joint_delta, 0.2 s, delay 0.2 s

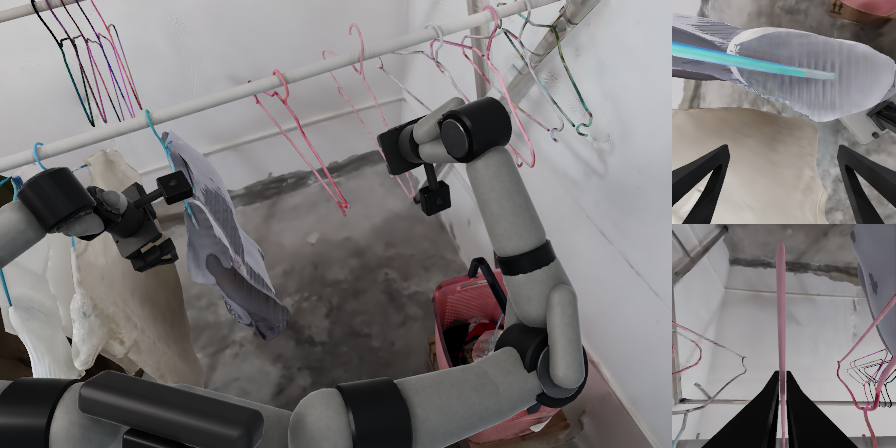R joints -59 46 -9 -110 -90 -84 -9, 504 -112 1222, 56 46 -69, -64 77 0, 5. L joints -95 95 -54 -140 71 81 -31, 283 248 1165, 33 -1 -94, -65 -73 -22, 89. Camera -64 -236 1779, 56 25 -79, 28 -95 -11

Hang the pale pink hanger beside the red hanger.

R501543428484484579527495
